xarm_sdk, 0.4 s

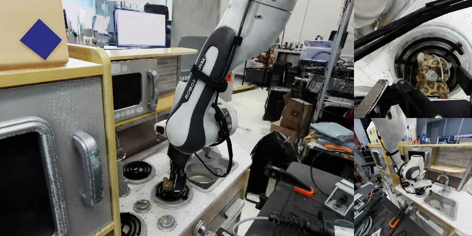R 613 -39 35, 12 0 -99, -75 66 -9, 63. Camera 238 407 485, 60 -71 -36, -75 -66 5
arm.set_servo_cartesian([613.0, -38.7, 34.9, -174.8, 4.6, -130.8])
arm.set_gripper_position(635)

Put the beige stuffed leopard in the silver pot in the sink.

arm.set_servo_cartesian([612.0, -38.3, 33.7, -174.8, 4.5, -130.8])
arm.set_gripper_position(36)
